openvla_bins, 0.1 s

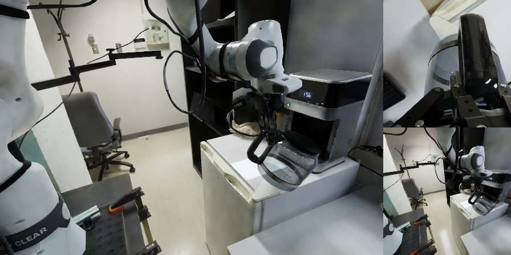R 255 41 620, 20 91 37, 22 -41 89, 31. Camera 510, -8 -91 -41

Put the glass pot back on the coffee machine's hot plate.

126 127 134 128 127 124 0
